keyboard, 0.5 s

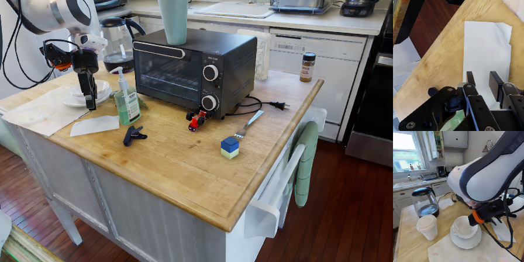R -347 381 724, 14 75 -64, -17 66 73, 26. Camera 437, -3 56 83, 100 5 0

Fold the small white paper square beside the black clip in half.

> a6 r34 w29 i9 j2 z14
